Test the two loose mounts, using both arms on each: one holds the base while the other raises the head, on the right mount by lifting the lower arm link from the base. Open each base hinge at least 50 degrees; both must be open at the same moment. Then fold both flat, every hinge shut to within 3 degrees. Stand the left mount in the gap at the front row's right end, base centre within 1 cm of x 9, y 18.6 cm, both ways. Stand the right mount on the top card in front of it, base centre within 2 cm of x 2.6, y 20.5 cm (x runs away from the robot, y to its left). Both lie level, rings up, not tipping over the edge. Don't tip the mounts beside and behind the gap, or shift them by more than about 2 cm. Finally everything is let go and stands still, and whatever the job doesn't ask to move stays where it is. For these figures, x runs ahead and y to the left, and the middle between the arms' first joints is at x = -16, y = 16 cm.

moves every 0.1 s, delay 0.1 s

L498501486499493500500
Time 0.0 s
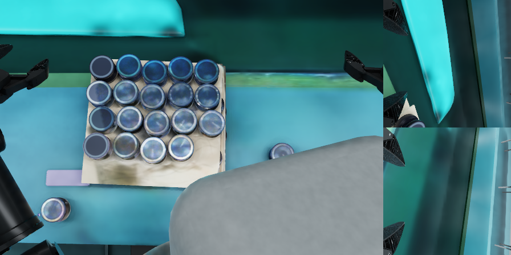C579 R601696341477557579596500529093e590658210 L407699338532557575593497463092e439657218

L495502472498485500500
L492504452496476500500
L490503440495470500500e547504451
L491502434495468500500e531494437
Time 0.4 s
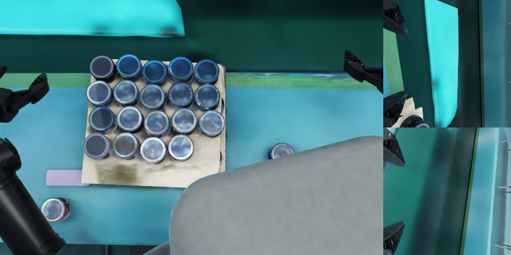C579 R601696341477557579596500529093e590658210 L403700321507562579600495495092e449658205

L491503432494468501500
L496505431493468500500
L499506429492467498500e502471436
L504507423490463496500e501468441
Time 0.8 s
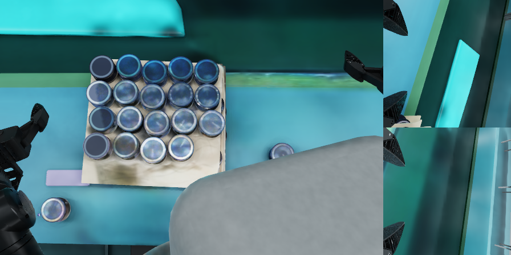C579 R601696341477557579596500529093e590658210 L400701298474566570592495539092e455652183

L508508417489459493500e498463443
L519509415488456489500e497463450
L529512412486453485500e499467458
L538514413486453482500e502472468
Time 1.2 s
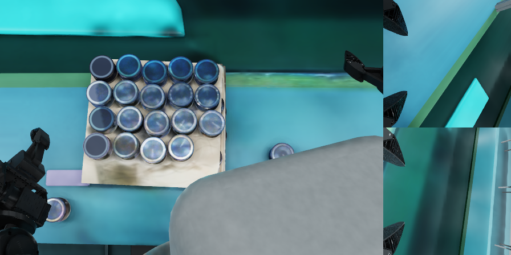C579 R601696341477557579596500529093e590658210 L402702275452575546564494577092e455643168

L546516418486454480500e504478476
L545519434489462481500
L538518454494471484500
L523518472497480489500e498495496
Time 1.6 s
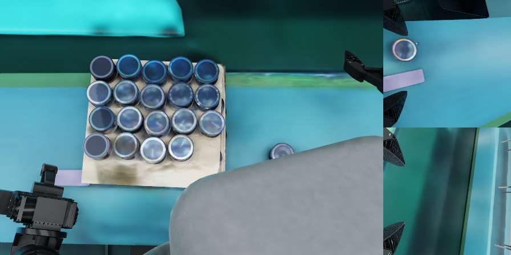C579 R601696341477557579596500529093e590658210 L417709246460591504506498600092e456637161

L514520484498489493500e493498499
L506513493498496496500
L503505497
hold
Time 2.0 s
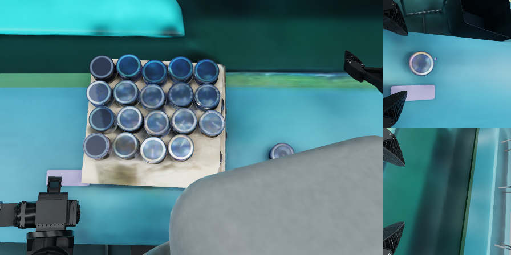C579 R601696341477557579596500529093e590658210 L420714243465593500499500600092e456636160

hold
hold
L497508499500500500487
L494516499500500500487
L491522499500500501490e480500502
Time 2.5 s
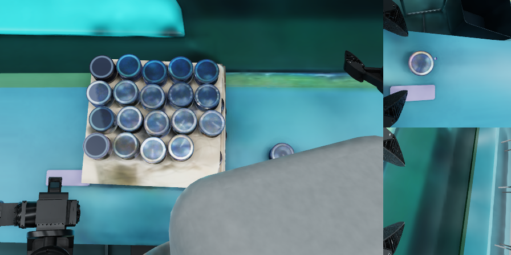C579 R601696341477557579596500529093e590658210 L419717243465594500500500600084e454636161

L490524500e473499503
L493525499
L493525499
L493521500e481501506
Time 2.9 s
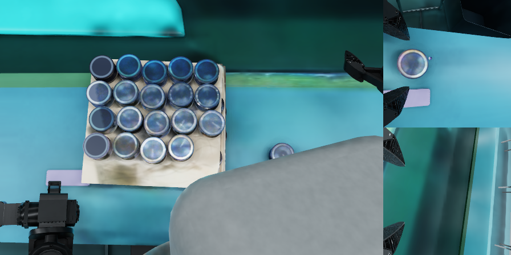C579 R601696341477557579596500529093e590658210 L415726243464593500500500600080e447637163

L494517500e476499506
L497509500
L501504500
hold
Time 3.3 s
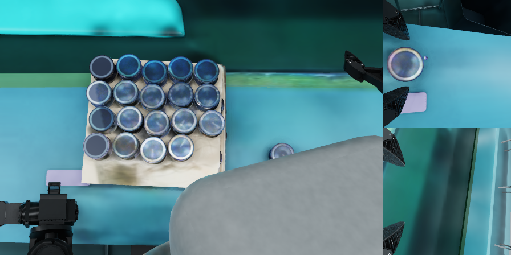C579 R601696341477557579596500529093e590658210 L413731243464593500500500600080e442637164

hold
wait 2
L501500500500500499460
L500500500500500499460
L499500500500500500467
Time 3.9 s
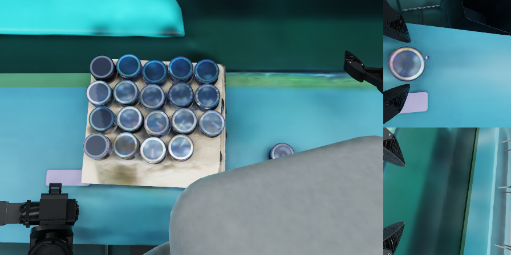C579 R601696341477557579596500529093e590658210 L414731243464593500500500600060e442637164

L499500500500500500480
L499500500500500500480
L500500500500500500480
L499486500
L498472501
Re514497496 L495457512502509503490
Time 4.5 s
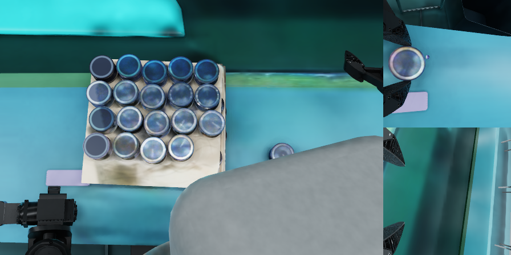C579 R601696341477557579596500529093e591658210 L414726243465594500499500600061e439634163

Re519495495 L494450522504518505490e463472492
R501501498 L495458533506528507490e454468496
R498501499 L496469540508535509490
L496474541507537510490
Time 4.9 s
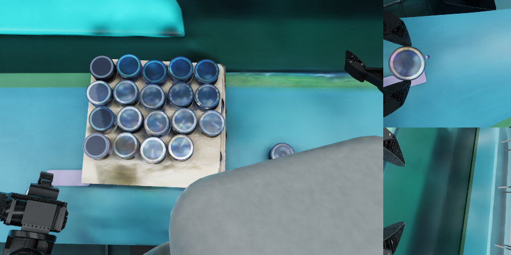C579 R601696341477557579596499529093e594657209 L412709256460589523537493593061e425623162

Re519494496 L495474540507537511490
Re521494496 L495473542508538511490
L496475540507537510490
L498476538506537510490
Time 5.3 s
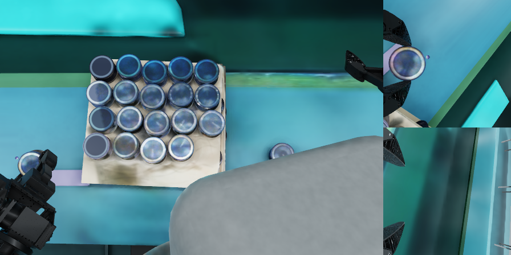C579 R601696341477557579596499529093e598655208 L412698276472578557585492552061e408608167

L500477537506538510490
R490498493501495501500e518493491 L508481531506538508490e482474513
R480497485502489502500e522490484 L515484526505538506490e486480513
R468498473502482503500 L525489518502537503490
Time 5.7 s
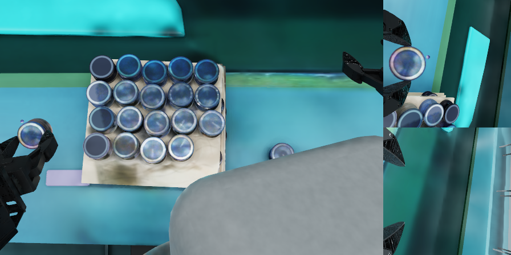C579 R597695339470555578593500536093e602654205 L417691287499571570600498503061e400598173

R456497465503477504500 L532492515501538502490
R453496461503475504500 L538495512501539502490
R452497460503475505500 L540496511501538501490
R453497461503475505500 L543496510500538501490e482500539
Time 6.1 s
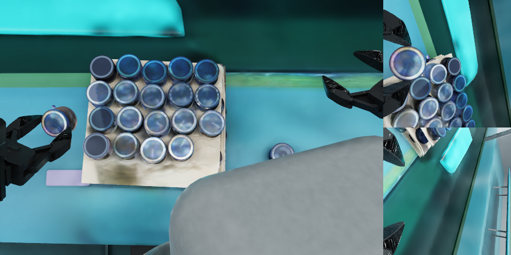C579 R577692324440547564574502567093e608650198 L433689292537570561586499448061e393593185

R453498461502475505500 L542496510500539501490e483503546
R453496463503475505500 L547495508500539503490
R453496463503476505500 L551496506501538505490
R452496463503476506500 L560496499500537507490
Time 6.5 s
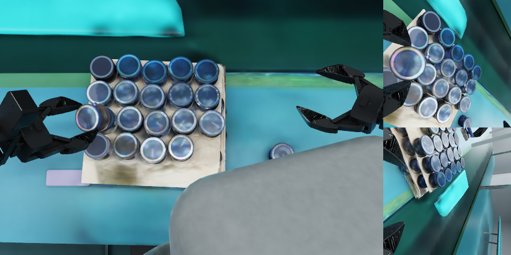C579 R556690308417540539544502590093e611648198 L453687293561573531544501410061e387592207

R451496464503476507500 L563499493500536510490
R452498465502478507500 L567498488501535511490
R452498466502479508500 L567498486501533512490
R454500468502481509500 L567498484501532513490
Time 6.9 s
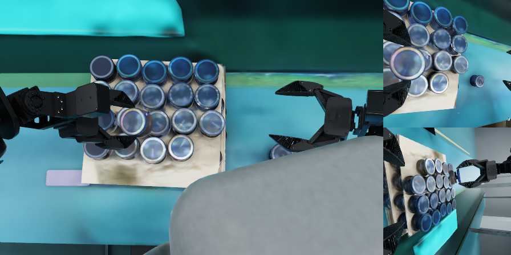C579 R533689291404529507507500600093e609650204 L481688288553585499491504401061e393589242

R456501472501483509500 L567498484502533512490
R468502480500488506500 L564498485502531511490
R479501488500493504500 L559499486501529511490e569482579
R492500495500497502500 L544499491501522508490e559486555
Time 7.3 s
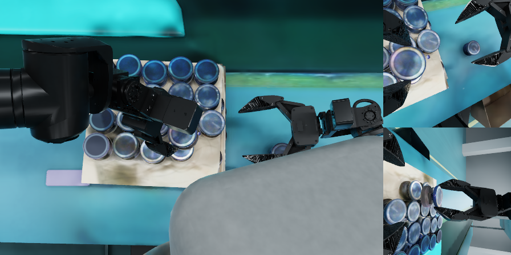C579 R522690283403522491491499600093e606653209 L503688282537591483454502411061e408585268

R498499500 L528500495501515506490
R501499502 L512501498500506504490
L505500499
hold
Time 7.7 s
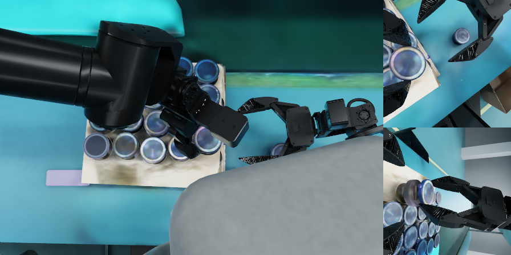C579 R521689283403521490490499599093e605653209 L510688281529594480443500418061e421581280

hold
hold
hold
hold
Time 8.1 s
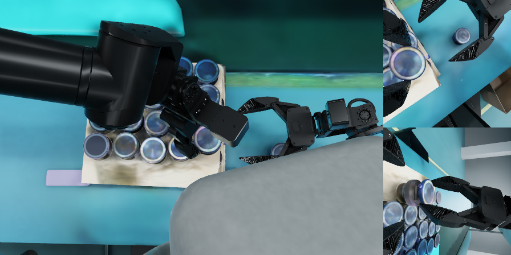C579 R521689283403521491490499600093e605653209 L510688281529593479443500418061e421581280

hold
R491503499500500500488
R481505497500500499488
R474506495500500499490
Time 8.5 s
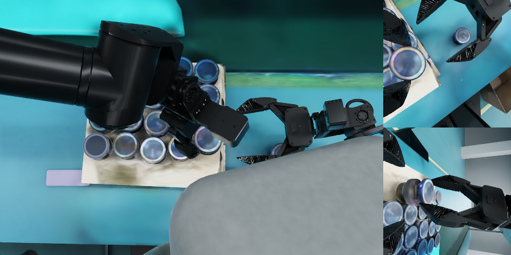C579 R518691283403522491491500600085e604654209 L510688281529593479443500418061e421582280

R472506495500500499495
R475506495
R479504496500499499500
R489502499500499499460
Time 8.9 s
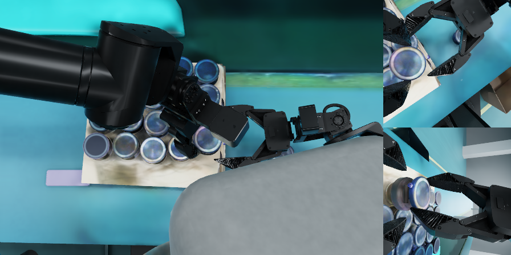C579 R508693281403523491491500600080e600655209 L510688281529593479443500418061e421582280

R496500500500500499460
R499500501500500499467
R500500500500500500484
R500500500500500500484
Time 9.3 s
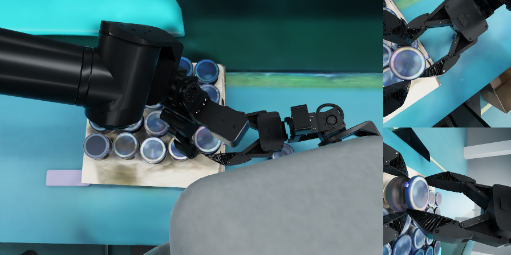C579 R507693281403524491490500600058e599655210 L510688281529594479443499418061e421582280

R500500500500500500484
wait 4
L500500500500500500516
L500500500500500500516
L500499500500500500513
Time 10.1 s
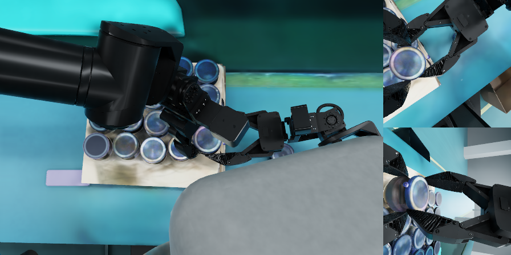C579 R507694281403524491490500600058e599655210 L510688281529593479443499418070e421582280

L500499500500500500506
R500500501500502500490 L501499500498497494500
R500500501501504500490 L502499500496493489500
R500499500501506500490e506497489 L499501501493487482500
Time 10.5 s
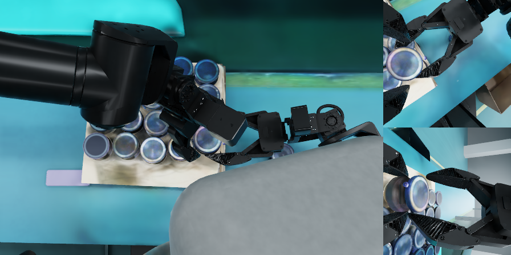C579 R507694281403524493493500600058e599655208 L511687281538590478446502416075e416585275

R500499500500508500490e506496485 L499502500491484477500
R500500499500509500490 L495504500490482476500
R500500499500509501490 L497504499489482475500
R500499500500508501490 L496505499490483477500
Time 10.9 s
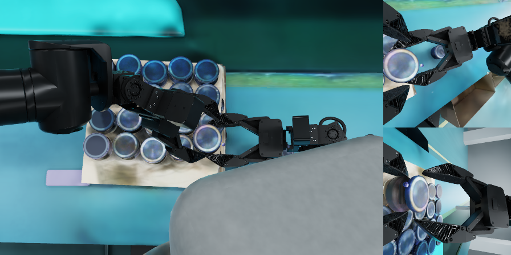C579 R507694282403524505505500600058e600654202 L514685281572566480468506405075e403594262

R500499500500507500490 L496506499490485479500
R500499500500505500490 L497505498492489485500
R501500500500503500490e505497496 L496507499495492491500
Re505498499 L498503499498496496500
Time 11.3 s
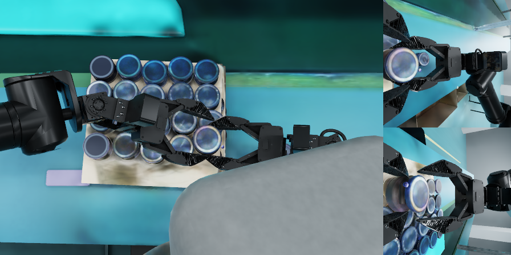C579 R507694282404524513513500599058e600653197 L514686281589545488485502401075e399602255

L497504499
R499498500 L499501500500500500464
R499498500 L499501499500500500464
L499501499500500500472
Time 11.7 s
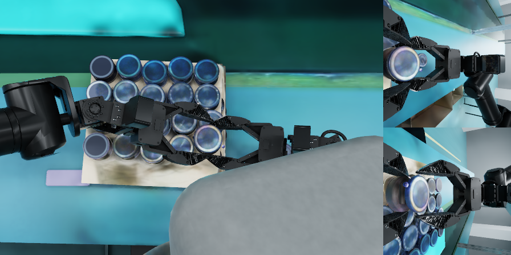C579 R507694282404524513513499599058e601653197 L513686281589544488486501401060e399603254

L499501499500500500480
L499501500500500500480
L499501500500500500480
hold
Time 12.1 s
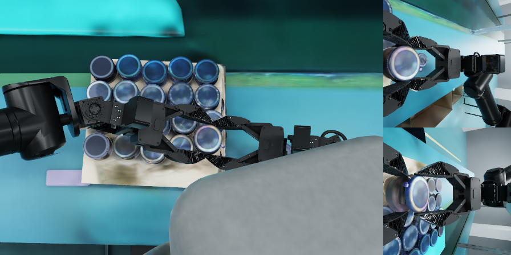C579 R507694282404524513513499599058e601653197 L513686281589544488486501401060e399603254

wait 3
R500501500500500497490 L500501500500500503490
R501501500500500494490 L501500500500500506490
R502501500499500488490 L502498500501500511490
R503502500499500483490 L502498500502500516490
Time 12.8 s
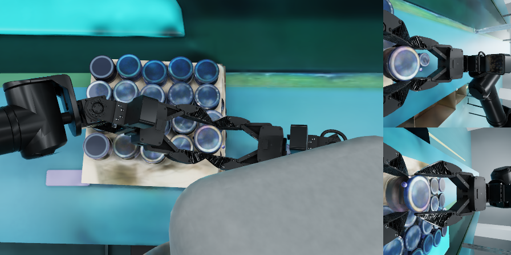C579 R508696281408538512513501599058e602652198 L513687280583555488486500401060e399600256

R503500501500500481490 L502496500503500518490
R503500502500500480490 L503497501503500518490
R504499503500500480490 L503496502503500518490
R504498503500500481490 L503496501503500517490
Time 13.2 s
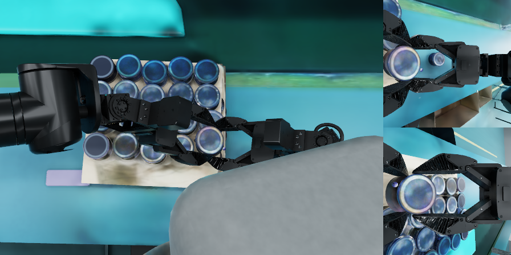C579 R510697281423563511514500599058e604652203 L514687280566575491487499401061e403593262

R503498503500500484490 L503496501503501515490
R502498503500500486490 L503497501502501513490
R501498503501500490490 L503498501502501509490
R500498503502499494490 L502498501502501506490
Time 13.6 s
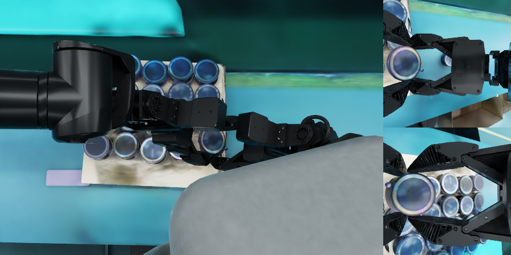C579 R511698281436576511515499599058e603654210 L514687281554584493487500401061e408590269

R499498501 L501498499501500503490
R498497501 L500498499
R499498500
R499498500
